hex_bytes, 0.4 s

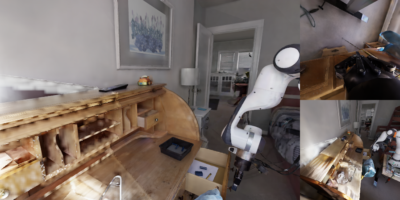R 447 636 669, -30 94 -18, -50 -31 -81, 0. Camera 543, 0 21 98, 100 1 0

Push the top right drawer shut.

57980888F70C722842FF5
